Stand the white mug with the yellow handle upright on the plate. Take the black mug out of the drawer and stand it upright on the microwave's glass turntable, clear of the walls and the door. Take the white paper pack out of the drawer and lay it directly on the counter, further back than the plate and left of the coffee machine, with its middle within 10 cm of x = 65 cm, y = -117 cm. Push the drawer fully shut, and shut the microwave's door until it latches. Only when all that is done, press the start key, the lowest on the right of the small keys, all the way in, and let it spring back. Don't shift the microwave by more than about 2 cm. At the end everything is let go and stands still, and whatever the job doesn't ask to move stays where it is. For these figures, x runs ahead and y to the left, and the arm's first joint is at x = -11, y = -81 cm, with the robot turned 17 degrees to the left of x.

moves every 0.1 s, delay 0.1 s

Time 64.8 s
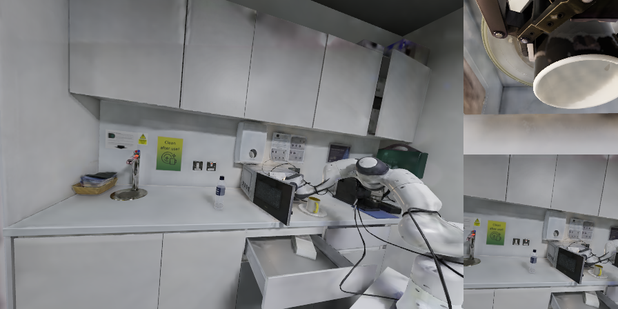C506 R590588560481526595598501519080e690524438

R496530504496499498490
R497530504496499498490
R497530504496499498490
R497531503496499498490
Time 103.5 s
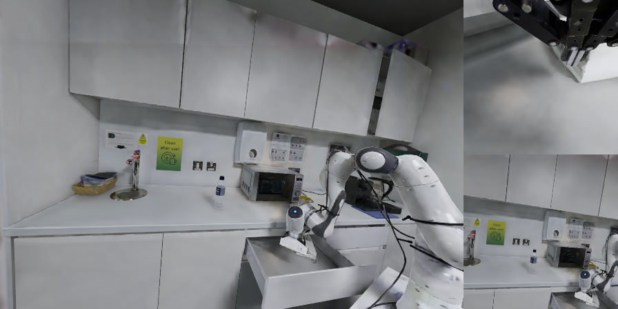C506 R620659465529587541415503553000e653504405

R520511484495500506500
R525506474494501507500
R531502469492502508500
R535497468491502508500
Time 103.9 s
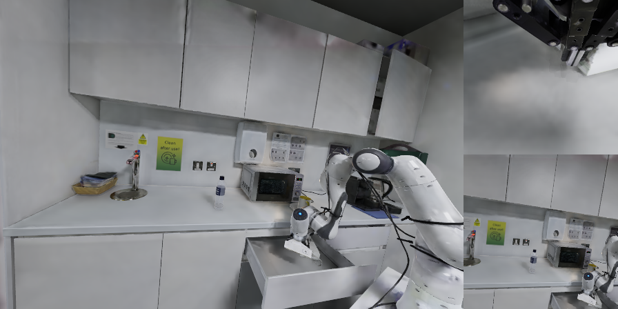C506 R626663461526589537415503552000e655504407

R537493470490502509500
R537491471490502509500
R534491473491501509500
R531491475491500508500
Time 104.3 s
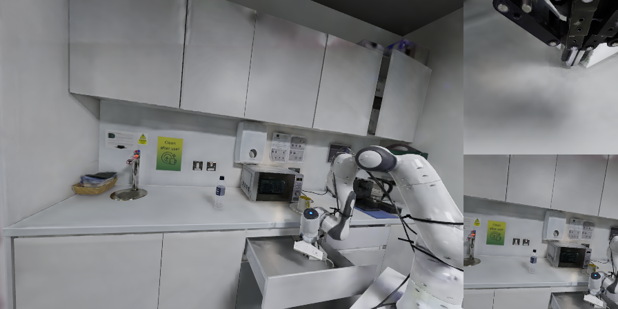C506 R637663455521593529416502554000e660501407

R526492478492500507500
R523492482493500507500
R518492487496500506500
R515492491497500505500
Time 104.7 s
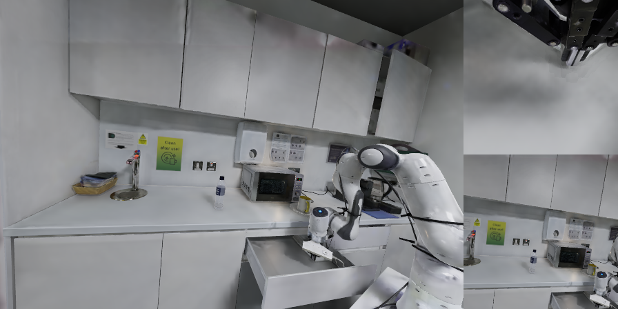C506 R644663451518596524415502553000e664499408

R513493494498500504500
R515494495499501503500
R517494496499502502500
R521495496499503502500
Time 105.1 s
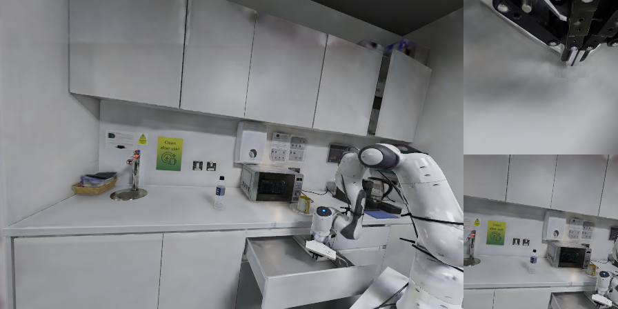C506 R645662451515596523414501551000e666499408

R521495490497503502500
R521495484496503502500
R522496478495503501500
R523496474494503500500
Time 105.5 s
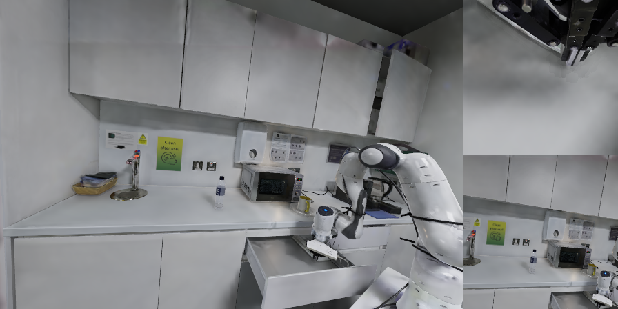C506 R645662449513597522414500551000e666498408

R524496473493503500500
R524495473493503499500
R525495474493503499500
R525494475493503498500
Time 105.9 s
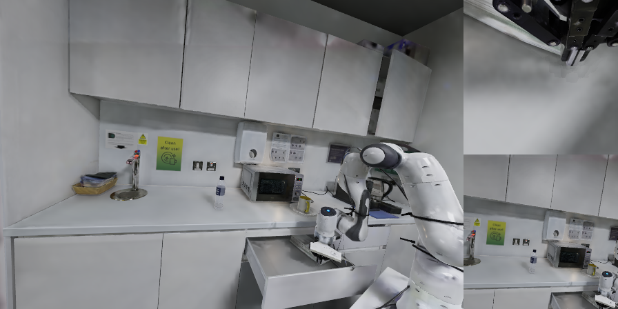C506 R648663443513598516414503551000e668497407

R526494476493503498500
R526494477493503498500
R522493484495503499500
R517493490497503499500
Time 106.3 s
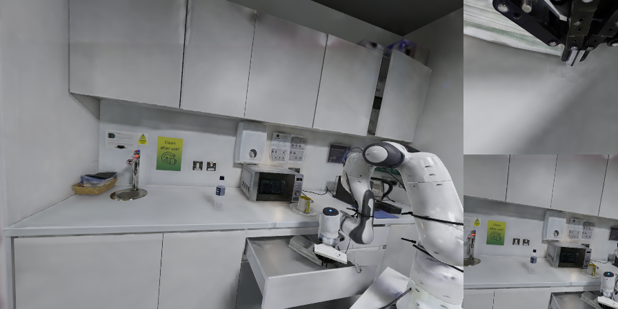C506 R652663437515598510415508551000e670496406

R504492491498502499500
R493492488
R484491485498502500500
R479490482498502500500
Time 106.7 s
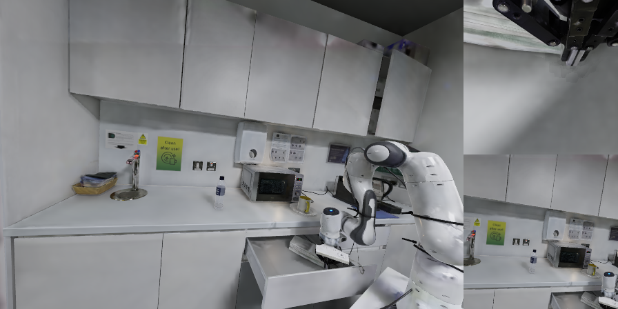C506 R651663434516598508415509552000e671495405

R484470492
R490450503
R497432512
R503421517
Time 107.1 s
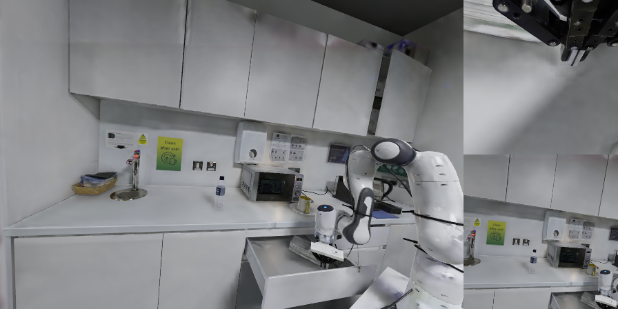C506 R644655434516599504416511553000e674491398

R508438510
R509459502
R510480495
R509493494
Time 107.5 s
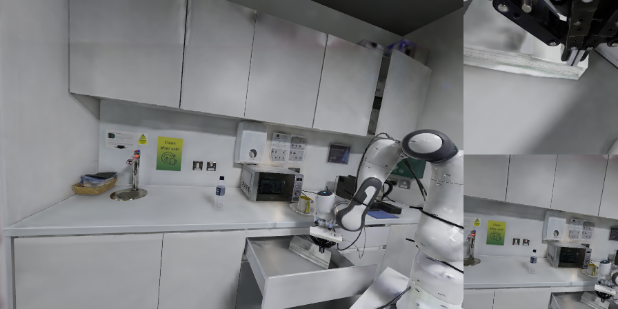C506 R644640438516599507415510552000e680484384

R507497495
R504497497
R502496499
R501496500
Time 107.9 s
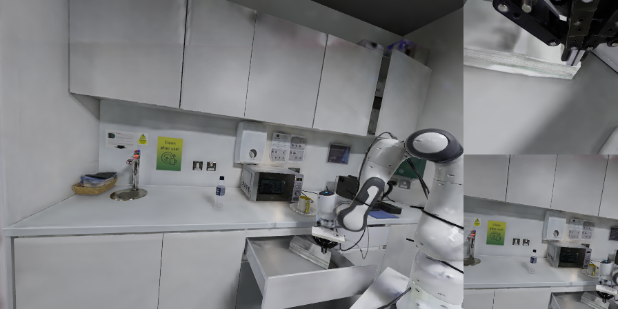C506 R646641437516599506416511553000e681483382

R501497500
R500498500
hold
hold
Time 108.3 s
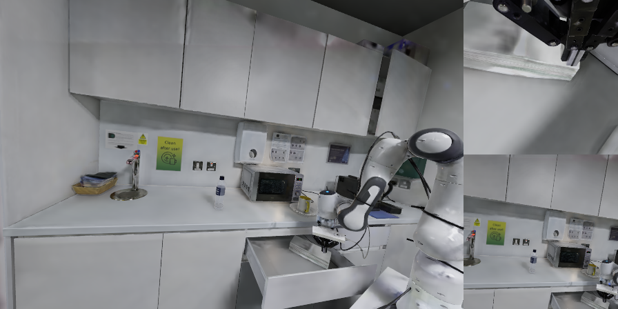C506 R646640437516599506416510553000e682483381

hold
hold
R508503513501499501500
R516506525504499503500
R523508536506499505500
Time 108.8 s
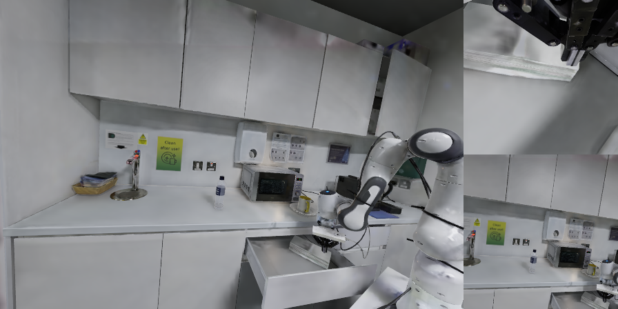C506 R648639438516598507416510553000e683483382

R525511542508499507500
R524515542508500508500
R521518539507500508500
R518520539507500508500
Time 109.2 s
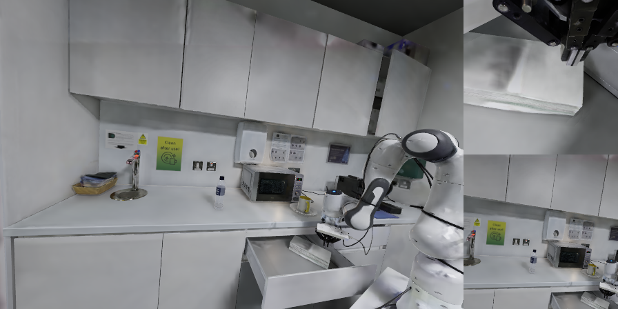C506 R658640451512598517414501552000e685484386

R517521541507500508500
R515521541506500508500
R509528536503500507500
R503535532501500506500
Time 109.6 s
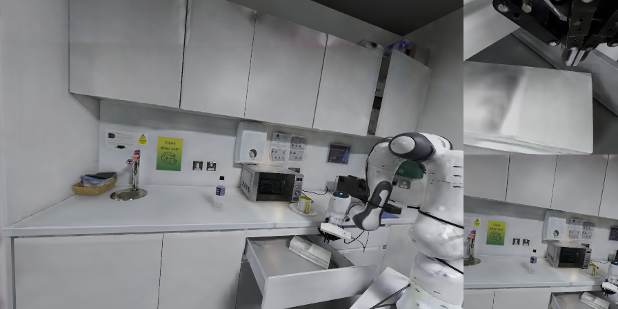C506 R665642462507597525414493551000e687487396

R497539526499500505500
R493542521498500504500
R491541515498500504500
R491538510498499503500
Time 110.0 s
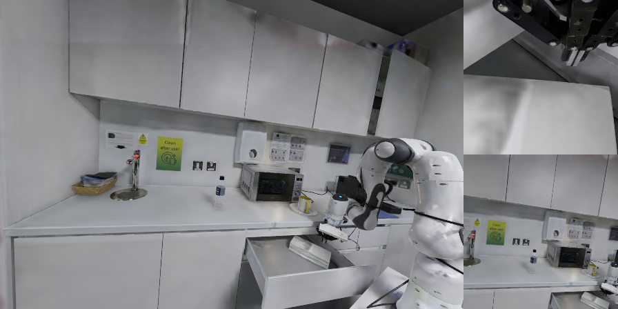C506 R666650470506596527415491551000e685493407

R492536506497499503500
R494534504497500503500
R490528494495499503500
R486522485492498503500
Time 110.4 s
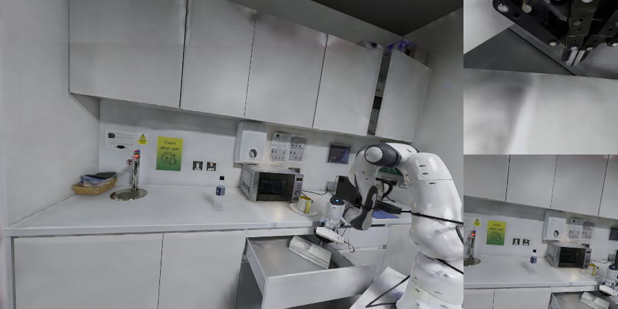C506 R665655472506596526415491552000e683497413

R480516474489497502500
R483512473489496501500
R483510464487494500500
R481507457489493500500
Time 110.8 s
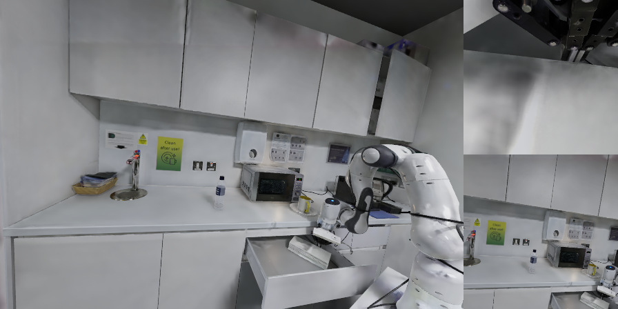C506 R658658467504598517413496550000e681498414

R478504453491493500500
R475502452494493500500
R473501454496494500500
R469500458498494500500
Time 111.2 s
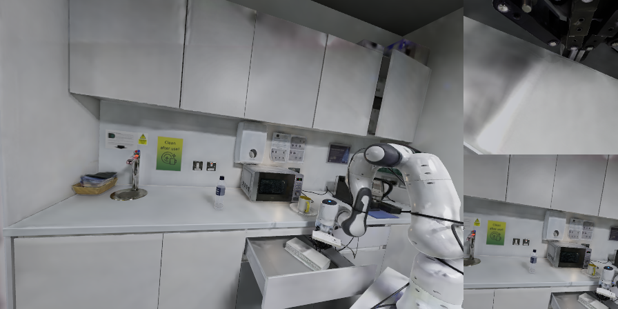C506 R651659457503599511410498544000e680497413

R466500460499496500500
R462500464500497500500
R461500466500497500500
R460501470
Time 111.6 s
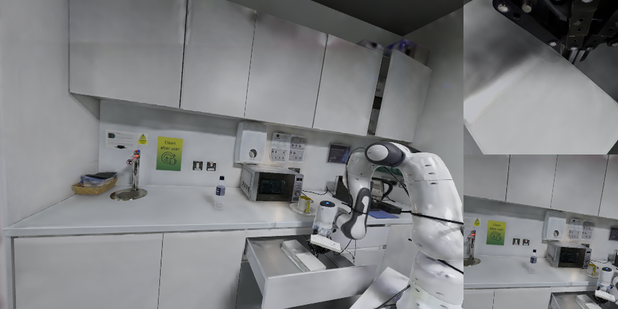C506 R638659446502599510408498539000e675496409

R459501473
R459501478500500500500
R458502483
R469502490
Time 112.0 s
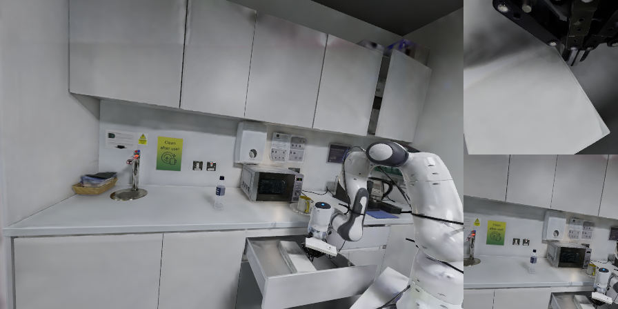C506 R628658440502599510407498537000e672496407

R481504494
R493486496
R500468495
R504451493
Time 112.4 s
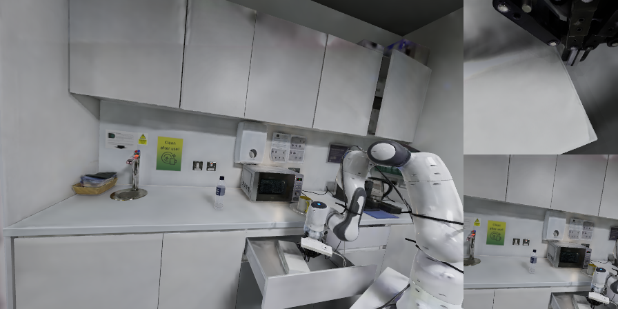C506 R623656438502600509408498538000e672494403

R510438491
R514452492
R516470494503498498500
R513487495503498498500
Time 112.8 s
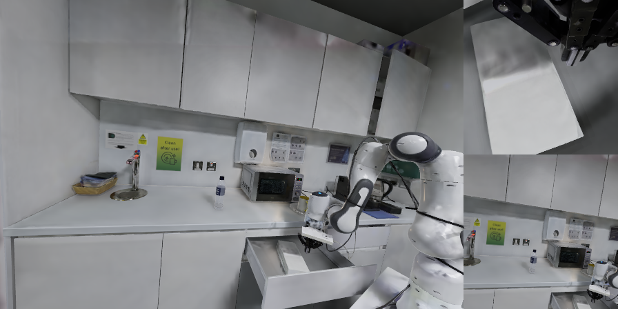C506 R624641437501600510408497538000e677487392

R508497496
R504501498
hold
hold
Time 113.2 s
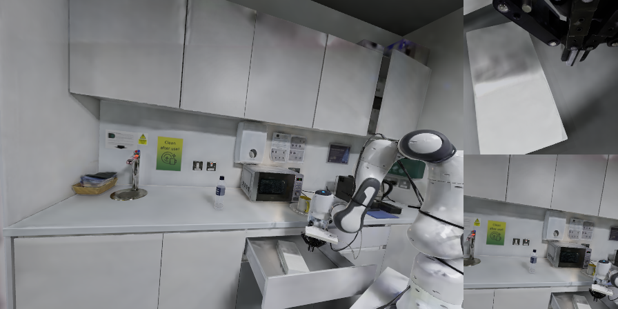C506 R626640436503599511407498537000e678485386

R497500500
R497500499
R497500500
R498500500
R498500500
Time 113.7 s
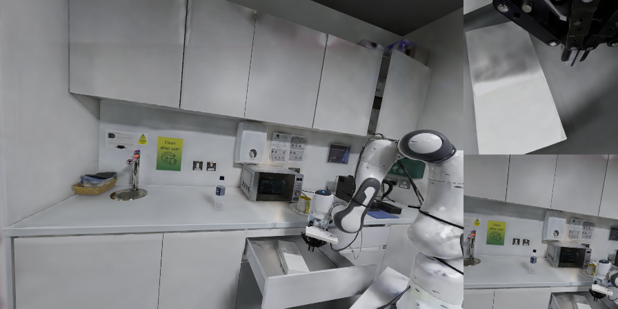C506 R626640436503599511407498537000e678485386

R498500500
R498500500
R498500500
R486499504500496494540
R475498508501492487540
R464498512502488480540
R457499515503488477540
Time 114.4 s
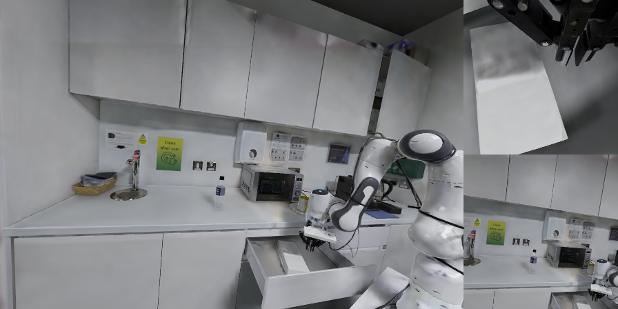C506 R622638437510599512405506530021e676486388

R455501517504488476540
R456503518504488476540
R457505520504488475540
R458506522504489475539
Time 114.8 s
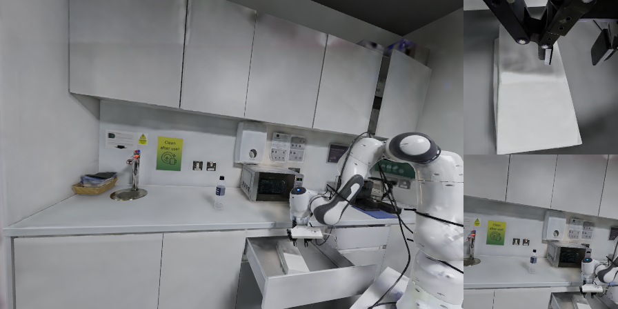C506 R609636440533593519406530515062e666492396

R457510523504489475530
R458513525505488475520
R471529523503491481512
R485544520502495487500
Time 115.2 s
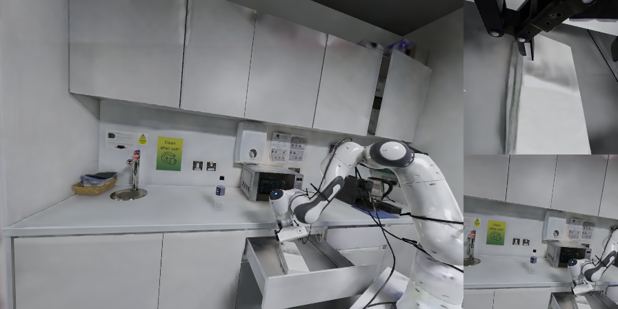C506 R598636442547585525412547506087e657501403

R497543518502498491500
R505546518502500494500
R507545516503500495500
R504536514504500497500
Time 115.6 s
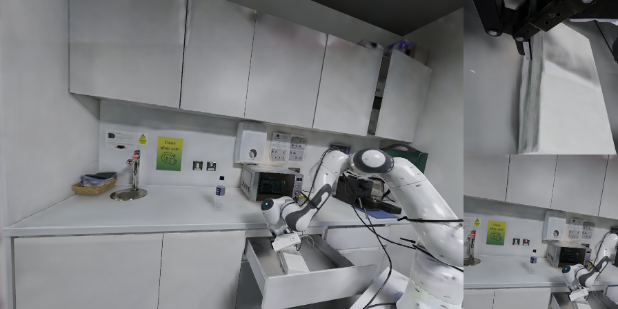C506 R599649443551583523415552503087e650510410

R508526512504501498500
R513516510503501499500
R522509510502502500500
R530505509501502501500
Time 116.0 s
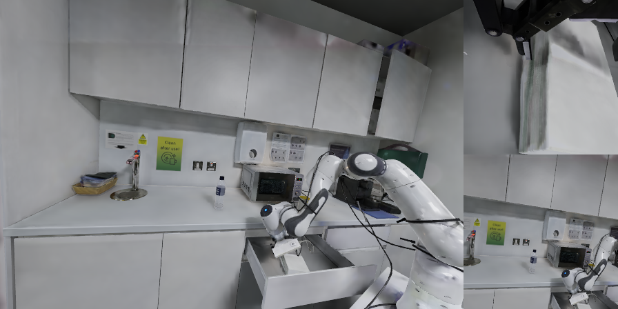C506 R601654443553582522416554504087e649513412

R542504507499503501500
R551501506497503501500
R546498504
R549496502497502500500
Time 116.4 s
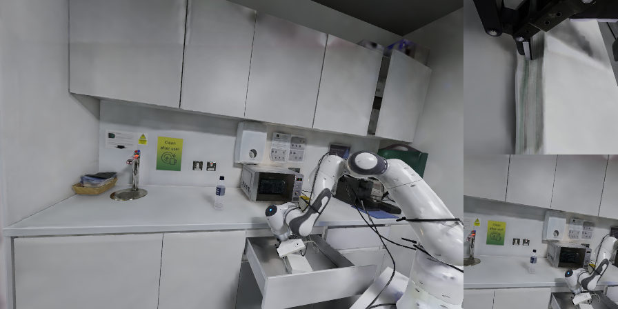C506 R611657444553583517415553505087e653511414

R551495499496502500500
R543495499496501499500
R546495499496502500500
R549496499495502500500
